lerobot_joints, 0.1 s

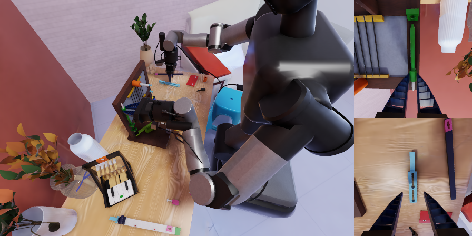R joints -48 -39 16 -49 -45 84 -87, 455 -362 63, 6 0 -100, -4 -100 0, 50. L joints -34 42 -50 -118 153 -68 15, 529 126 291, 97 -2 -23, 2 100 -1, 16. Camera 220 458 796, 13 -55 -83, -97 -22 -1
{"right_j1.pos": -48.3, "right_j2.pos": -38.6, "right_j3.pos": 16.5, "right_j4.pos": -49.2, "right_j5.pos": -44.7, "right_j6.pos": 83.7, "right_j7.pos": -87.3, "right_grip.pos": 49, "left_j1.pos": -34.4, "left_j2.pos": 42.2, "left_j3.pos": -49.6, "left_j4.pos": -118.1, "left_j5.pos": 153.0, "left_j6.pos": -68.0, "left_j7.pos": 14.9, "left_grip.pos": 15}

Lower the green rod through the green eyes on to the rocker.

{"right_j1.pos": -48.3, "right_j2.pos": -38.6, "right_j3.pos": 16.5, "right_j4.pos": -49.2, "right_j5.pos": -44.7, "right_j6.pos": 83.7, "right_j7.pos": -87.3, "right_grip.pos": 48, "left_j1.pos": -33.6, "left_j2.pos": 41.6, "left_j3.pos": -50.5, "left_j4.pos": -117.1, "left_j5.pos": 150.9, "left_j6.pos": -67.6, "left_j7.pos": 14.2, "left_grip.pos": 12}
